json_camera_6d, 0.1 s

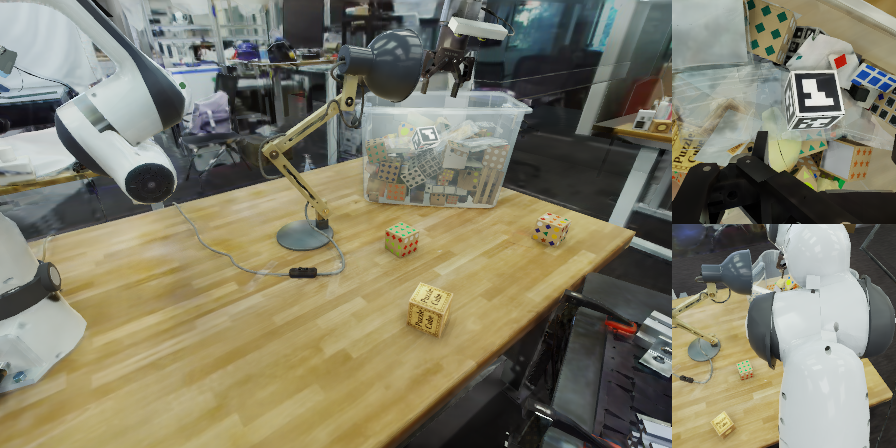R 281 -352 894, -13 87 48, -97 0 -25, 88. Camera 452, -2 -87 -50
{"arm": {"position": [0.281, -0.352, 0.894], "rotation": [0.214, 0.500, -0.839, -0.969, -0.003, -0.249], "gripper": 0.088}}

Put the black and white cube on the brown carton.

{"arm": {"position": [0.279, -0.340, 0.904], "rotation": [0.213, 0.501, -0.839, -0.969, -0.004, -0.248], "gripper": 0.088}}
